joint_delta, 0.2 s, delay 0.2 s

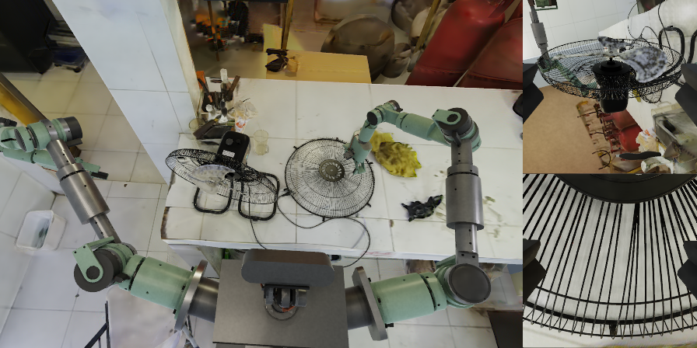R joints 4 66 -34 -54 123 61 -78, 587 -320 66, 0 -1 -100, 92 38 0, 75. L joints -24 39 -51 60 -55 132 -100, 330 586 359, -10 -97 -23, 21 21 -95, 75. Camera -114 37 1235, 47 3 -88, 6 -100 0

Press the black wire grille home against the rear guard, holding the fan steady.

R433448526660534552314500
